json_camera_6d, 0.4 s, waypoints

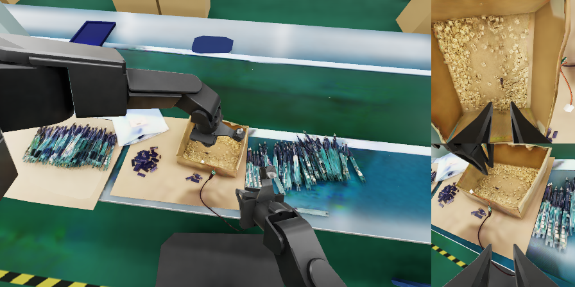R 71 125 492, -37 -24 90, 93 -6 36, 26. L -23 -5 604, 1 49 87, -34 82 -46, 21. Base. Camera 620, 0 -49 -87
{"right": {"position": [0.071, 0.125, 0.492], "rotation": [0.032, -0.969, -0.244, 0.930, -0.060, 0.362], "gripper": 0.026}, "left": {"position": [-0.023, -0.005, 0.604], "rotation": [0.941, 0.292, -0.172, -0.339, 0.822, -0.458], "gripper": 0.021}, "base": [0.000, 0.000, 0.000]}

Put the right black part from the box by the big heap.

{"right": {"position": [0.071, 0.125, 0.492], "rotation": [0.032, -0.969, -0.244, 0.930, -0.060, 0.362], "gripper": 0.027}, "left": {"position": [-0.034, 0.021, 0.663], "rotation": [0.948, 0.279, -0.151, -0.317, 0.824, -0.470], "gripper": 0.020}, "base": [0.000, 0.000, -0.001]}
